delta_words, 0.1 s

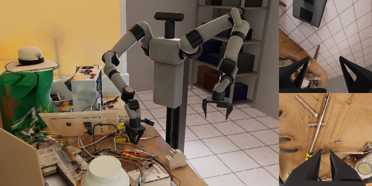R -27 696 1189, -4 100 -5, 57 -2 -82, 24. L 363 543 1160, 0 100 0, 97 0 -25, 89. Base. Camera 713, 0 34 94, 100 0 0

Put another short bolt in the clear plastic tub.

R right 1 down 2 tipaway 0 open 1 L right 0 tipaway 0
